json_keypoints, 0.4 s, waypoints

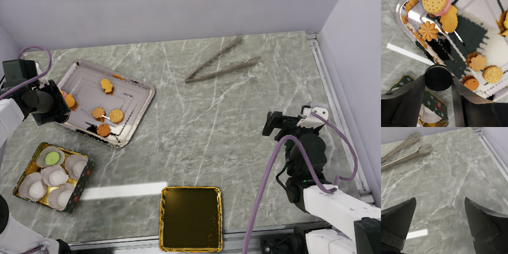R 344 -317 118, 97 -16 -18, -18 -98 -8, 83. L 420 358 97, 45 16 -88, 39 -92 3, 45. Camera 47 -30 790, 39 -1 -92, -7 -100 -2
{"right": {"points": [227.6, -296.9, 140.1, 353.1, -266.3, 122.1, 334.6, -366.8, 113.9]}, "left": {"points": [365.9, 338.1, 202.6, 432.9, 327.9, 98.4, 407.5, 387.4, 96.4]}}

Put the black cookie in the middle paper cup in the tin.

{"right": {"points": [227.6, -296.9, 140.2, 353.2, -266.3, 122.4, 334.7, -366.8, 114.1]}, "left": {"points": [234.5, 375.4, 213.5, 294.0, 367.1, 109.2, 297.7, 386.6, 111.7]}}
